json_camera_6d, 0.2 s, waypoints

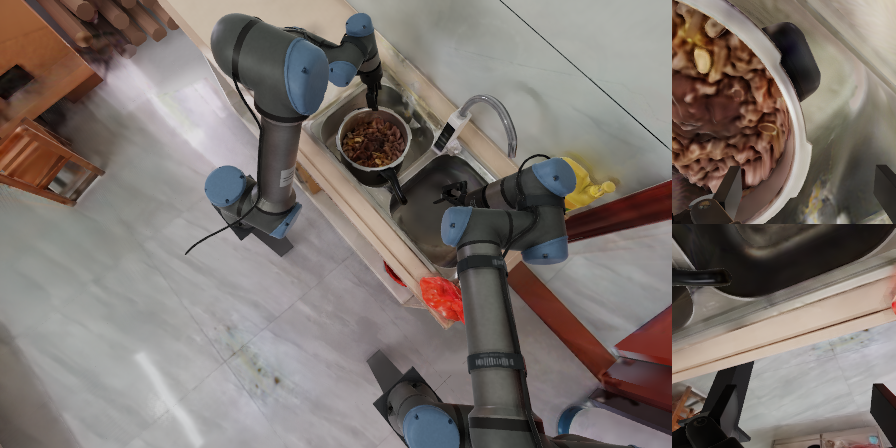R 276 -11 904, -44 25 86, 28 95 -14, 88. L 147 -441 1225, 27 35 90, 17 -93 31, 87. Camera 1819, 0 -22 -97
{"right": {"position": [0.276, -0.011, 0.904], "rotation": [0.855, -0.177, 0.487, 0.275, 0.952, -0.137], "gripper": 0.088}, "left": {"position": [0.147, -0.441, 1.225], "rotation": [-0.949, -0.065, 0.308, 0.166, -0.935, 0.314], "gripper": 0.087}}

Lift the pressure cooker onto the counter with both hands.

{"right": {"position": [0.209, -0.025, 0.947], "rotation": [0.829, -0.016, 0.558, 0.206, 0.937, -0.281], "gripper": 0.088}, "left": {"position": [0.147, -0.441, 1.225], "rotation": [-0.949, -0.065, 0.309, 0.166, -0.935, 0.314], "gripper": 0.088}}
